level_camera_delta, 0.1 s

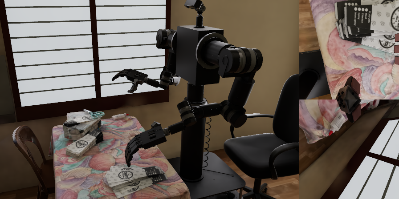R -179 718 2223, -87 38 -32, -35 0 94, 117, tips -37 85 167, 68 210 227, 65 238 202, 65 257 170. L -6 863 1503, -49 39 78, 46 -65 61, 117, tips -35 -91 164, 54 -218 212, 49 -244 186, 47 -261 153. Camera 957, 0 34 94, 100 0 0

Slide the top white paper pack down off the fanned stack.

Ri500500500m500500500 L504500489498502500499t500500501i500500500m500500500r500500500
